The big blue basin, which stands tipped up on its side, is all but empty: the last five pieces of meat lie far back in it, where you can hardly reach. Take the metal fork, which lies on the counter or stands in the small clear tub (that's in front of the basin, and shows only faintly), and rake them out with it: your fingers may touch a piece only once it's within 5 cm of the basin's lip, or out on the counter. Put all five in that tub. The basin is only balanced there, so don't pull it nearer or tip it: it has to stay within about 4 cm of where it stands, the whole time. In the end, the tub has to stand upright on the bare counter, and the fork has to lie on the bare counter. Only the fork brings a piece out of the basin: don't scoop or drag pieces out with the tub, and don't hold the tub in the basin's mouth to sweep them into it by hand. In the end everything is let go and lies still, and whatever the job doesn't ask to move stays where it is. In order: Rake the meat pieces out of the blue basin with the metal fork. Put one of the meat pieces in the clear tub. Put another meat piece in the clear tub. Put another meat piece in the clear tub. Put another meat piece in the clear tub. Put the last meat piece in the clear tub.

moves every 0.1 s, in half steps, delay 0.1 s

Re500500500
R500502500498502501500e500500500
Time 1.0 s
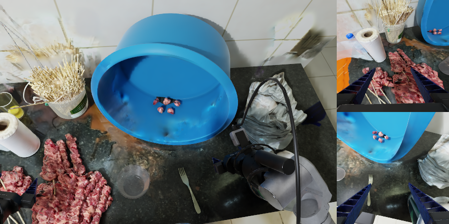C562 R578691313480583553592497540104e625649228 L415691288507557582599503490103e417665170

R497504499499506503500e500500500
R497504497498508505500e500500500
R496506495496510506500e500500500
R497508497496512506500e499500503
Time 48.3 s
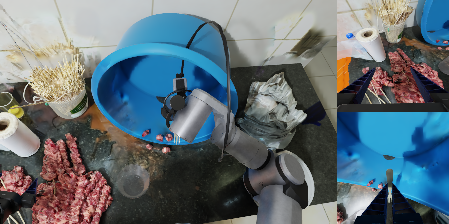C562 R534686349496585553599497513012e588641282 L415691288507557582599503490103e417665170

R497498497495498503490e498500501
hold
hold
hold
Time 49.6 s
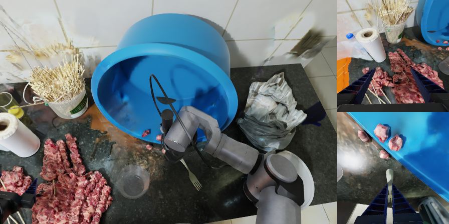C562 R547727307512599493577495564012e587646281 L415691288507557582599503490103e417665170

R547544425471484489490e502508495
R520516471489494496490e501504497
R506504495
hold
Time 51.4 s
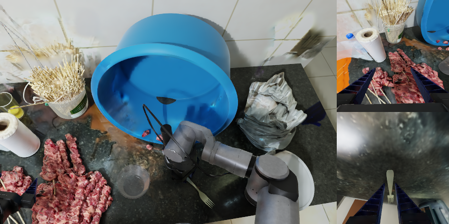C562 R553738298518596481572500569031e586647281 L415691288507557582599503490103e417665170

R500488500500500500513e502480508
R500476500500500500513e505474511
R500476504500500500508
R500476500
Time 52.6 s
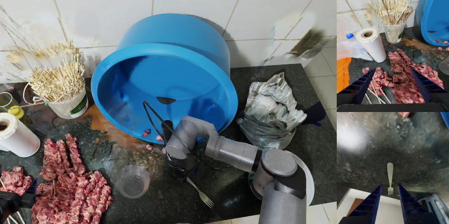C562 R553730298518596481572500569045e587640283 L415691288507557582599503490103e417665170

R471498524506504508500e493498503
R403486582521514530500e476496511
R330458647533526553500e457492517
R304424681538534564500e447488520
R328408667532532560500e451486518
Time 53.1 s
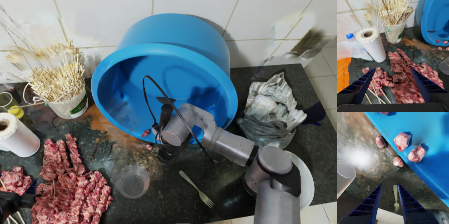C562 R528725319490599497580510560045e582640285 L415691288507557582599503490103e417665170

R393428611521522541500e467490511
R459468545509510516500e488496503
R493494508
hold
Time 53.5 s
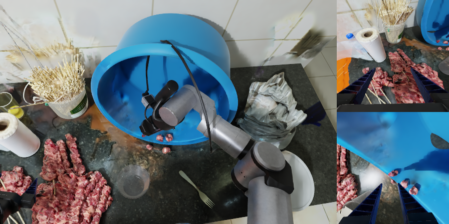C562 R510713337467594512583522551045e576638287 L415691288507557582599503490103e417665170

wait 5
R501510506500490500505
R501522511500482500505
R504526514500482500500
R503516512500490500500
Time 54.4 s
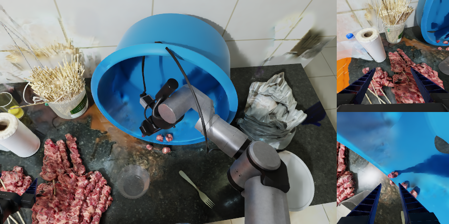C562 R510717339466594509576522561049e573639287 L415691288507557582599503490103e417665170

R501516511500494500500
R495522509500492500500
R495528509500492500500
R499518507
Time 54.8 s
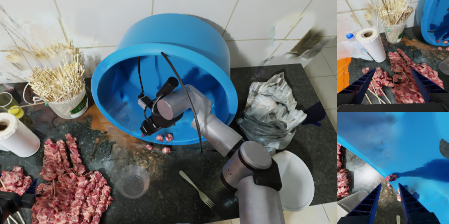C562 R509720340466594507573522564049e569640287 L415691288507557582599503490103e417665170

R497516503
R493520503
R492524502
R496522502
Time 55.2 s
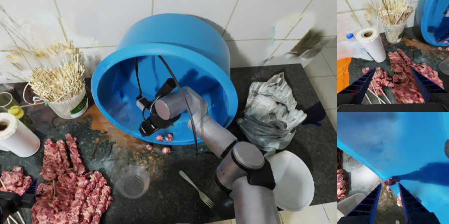C562 R508724341466594506572522565049e565642287 L415691288507557582599503490103e417665170

R498516501
R499512503
R501506502500500500494
R501502502500500500494
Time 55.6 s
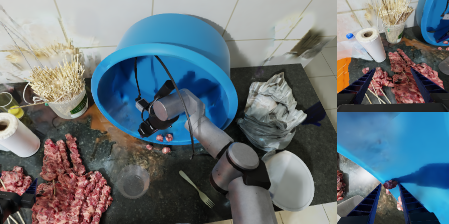C562 R507727341466594506573522565048e563643287 L415691288507557582599503490103e417665170

R501500502500500500488
R501500502500500500488
R500500500500500500488
R500500500500500500488
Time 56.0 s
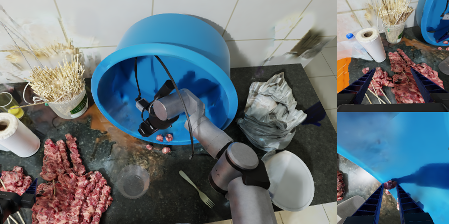C562 R507727341466594506573522565034e563643287 L415691288507557582599503490103e417665170

R500500500500500500488
R500500500500500500488
R500500500500500500488
R500500500500500500489
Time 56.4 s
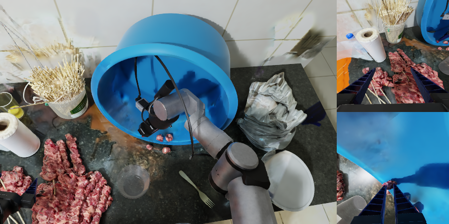C562 R507727341466594506573522565018e563643287 L415691288507557582599503490103e417665170

R500500500500500500491
R500500500500500500494
R500500500500500500494
R500500500500500500504
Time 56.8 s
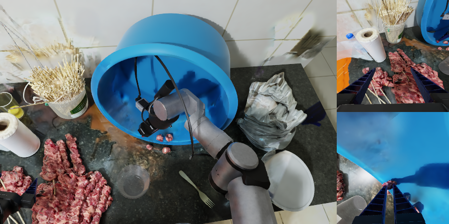C562 R507727341466594506573522565017e563642287 L415691288507557582599503490103e417665170

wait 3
R501488497
R499476494
R499474494
R498474492
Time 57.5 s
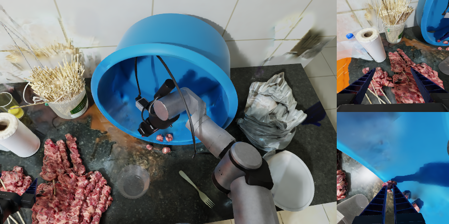C562 R507724340466594506573522565017e565642287 L415691288507557582599503490103e417665170

R501474493
R499474494
R499484498
R498494501
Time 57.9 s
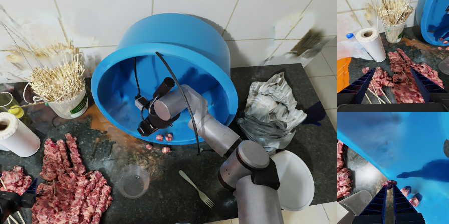C562 R507719339466594506573522565017e568640288 L415691288507557582599503490103e417665170

hold
hold
R481490478497494497500e490494502
R436466417488478488500e458474508
R400442346481458473500e418450513
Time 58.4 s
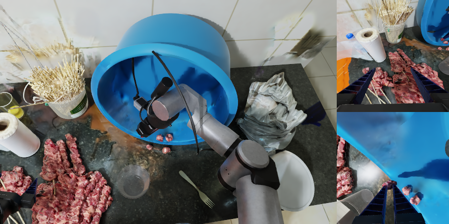C562 R504717334468595502571522567017e565638288 L415691288507557582599503490103e417665170

R424430311485446454500e393432507
R482434321494448439500e393426497
R525444367503458439500e408436487
R534464429507472457500e441458487
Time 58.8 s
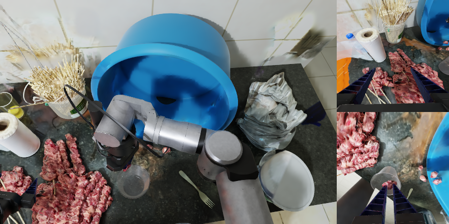C562 R495703295511599488549505587017e547626289 L415691288507557582599503490103e417665170

R518486476503488483500e478482495
R505498497
hold
hold
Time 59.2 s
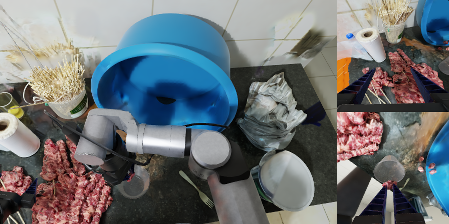C562 R497701292519598490544500590017e541623287 L415691288507557582599503490103e417665170

hold
R507540501e504520500
R524628495502502499500e512564497
R546694476e519598489
R545662464497500497500e518584487
R525572478e510538493
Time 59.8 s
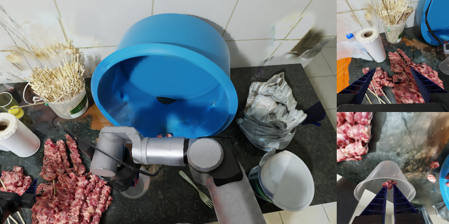C562 R502727291519598492545499589017e543633287 L415691288507557582599503490103e417665170

R504516494
hold
hold
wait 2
R499500498500498500514
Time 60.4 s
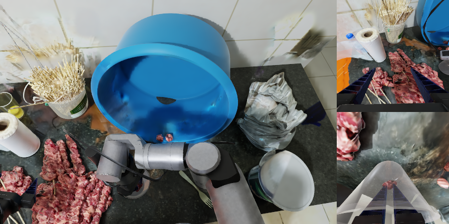C562 R504732289519598491545500589017e544637286 L415691288507557582599503490103e417665170

R500500500500500500511
R500496500500500500507
R500490500
R500490500
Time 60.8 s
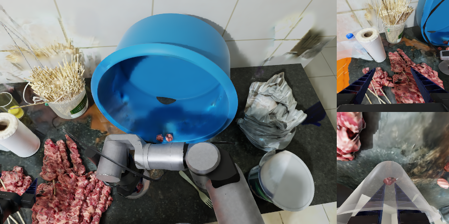C562 R504732289519598491544500590027e544637286 L415691288507557582599503490103e417665170

R501496502
hold
hold
R491462509e498480505
R469378523e490438511
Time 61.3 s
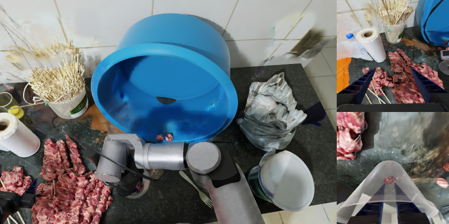C562 R504729289520598490544500590027e543633286 L415691288507557582599503490103e417665170

R453314528e481406511
R460342518e485420507
R482428508e495462503
R496484502
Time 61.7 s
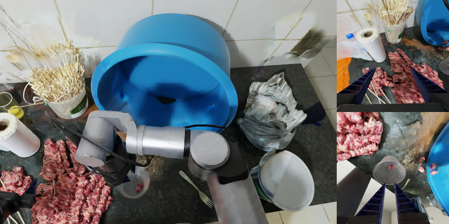C562 R497701292519598491544500590027e541622288 L415691288507557582599503490103e417665170

hold
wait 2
R506506513502504504500e516504506
R514522544507516515500e551520514
R531544582514532525500e592540519
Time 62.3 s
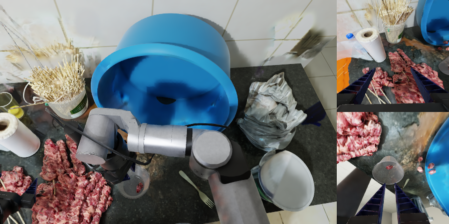C562 R498702295516598492547500588027e545623288 L415691288507557582599503490103e417665170

R558556612521542530500e625552513
R589560626528546531500e645558499
R618554626531548525500e650554482
R630542610531542519500e633542468
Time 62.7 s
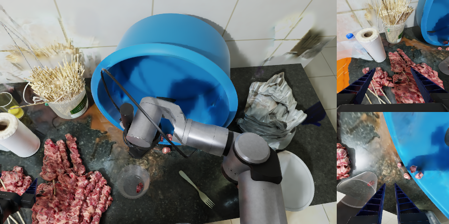C562 R512713321495599510572497569027e569632289 L415691288507557582599503490103e417665170

R615526583527532512500e605528465
R576512546516518506500e563514475
R528504513505506502500e524506489
R503500503
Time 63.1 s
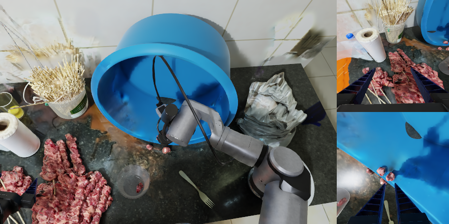C562 R533717336492596527585492553027e588637284 L415691288507557582599503490103e417665170

hold
hold
hold
R501508497499484503518
R503514497497470503518
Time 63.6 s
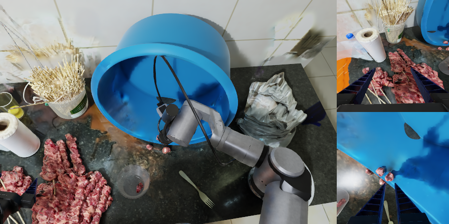C562 R532718336491596527583492555030e588638284 L415691288507557582599503490103e417665170

R504520500497478503511
R501524506499488503500
R500528504
R497528503
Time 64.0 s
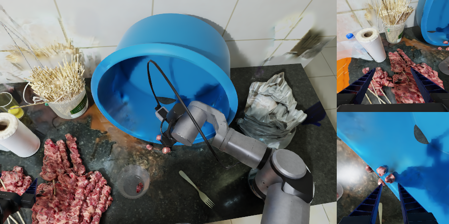C562 R533722336485596524575494566044e590639283 L415691288507557582599503490103e417665170

R498524505
R498520505
R499514503
R499510503
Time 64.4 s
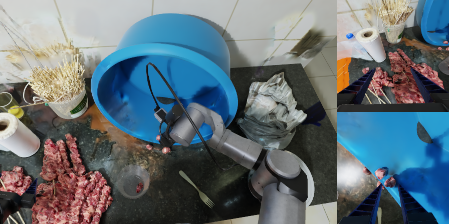C562 R532726337485596524574495567044e588641283 L415691288507557582599503490103e417665170

R501506502500500500494
R500504500500500500494
R500502500500500500488
R500502500500500500488
